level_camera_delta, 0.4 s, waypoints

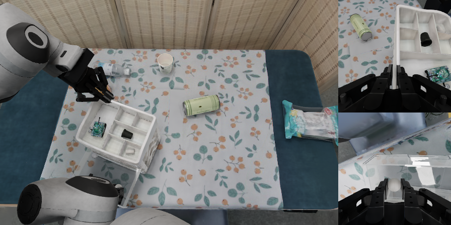R -181 743 45, 25 96 13, -91 18 38, 22. L -202 613 314, 55 81 -22, -36 0 -93, 8. Camera 862, -1 92 39, 100 1 0

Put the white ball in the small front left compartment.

R510370560500497521478 L500500500500500500493
